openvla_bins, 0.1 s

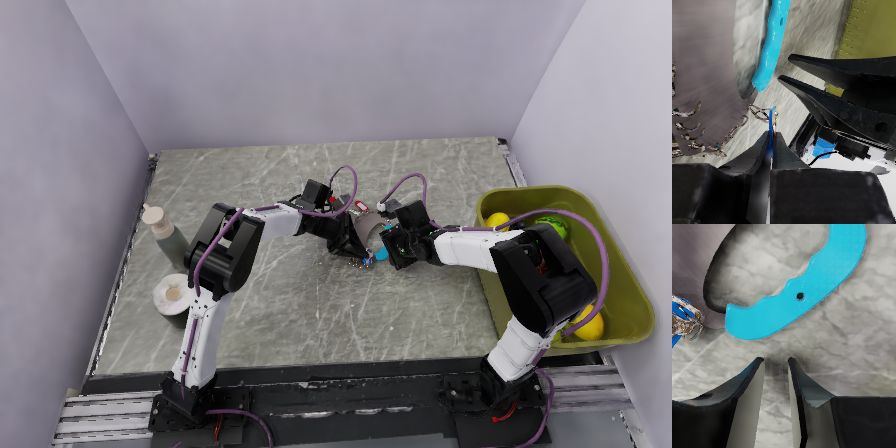R 154 89 981, -29 7 96, 86 -43 29, 20. L 71 74 962, 86 33 39, 51 -51 -69, 4. Camera 881, -2 -57 -82

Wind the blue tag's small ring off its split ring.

127 131 127 135 120 125 53 127 128 128 127 134 134 0
